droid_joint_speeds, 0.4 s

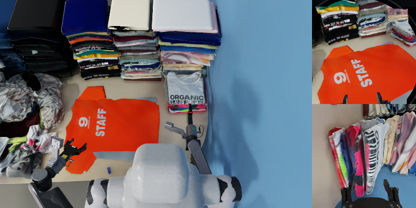R joints -18 11 -16 -117 -88 25 29, 460 -188 128, 92 -10 -37, 37 -4 93, 70. L joints 44 17 -59 -118 -14 25 -69, 258 435 172, 76 -30 -57, -36 -93 0, 70. Camera -32 32 1252, 43 -2 -90, -2 -100 1

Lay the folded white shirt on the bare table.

[0.18, -0.05, 0.04, 0.45, 0.13, -0.09, -0.62, 0.29, 0.00, 0.00, 0.00, 0.00, 0.00, 0.00, 0.00, 0.00]
